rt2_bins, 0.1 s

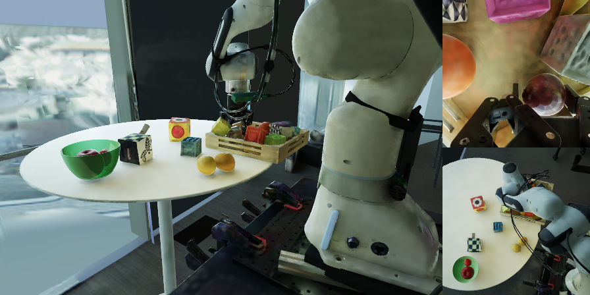R 533 -425 26, 0 1 -100, 49 87 0, 60. Camera -82 476 325, 58 -75 -31, -79 -61 0

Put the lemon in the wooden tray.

0 128 128 131 128 128 130 79
